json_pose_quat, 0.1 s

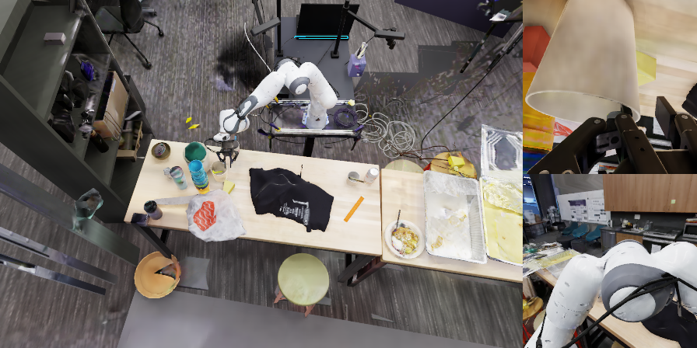R 415 -578 113, 72 -1 -69, -9 99 -10, 30. Camera 1412 -373 1897, -47 0 -88, 0 100 0
{"arm": {"position": [0.415, -0.578, 0.113], "rotation": [0.390, -0.062, 0.918, -0.029], "gripper": 0.030}}

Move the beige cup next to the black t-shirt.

{"arm": {"position": [0.422, -0.585, 0.110], "rotation": [0.392, -0.066, 0.917, -0.032], "gripper": 0.029}}
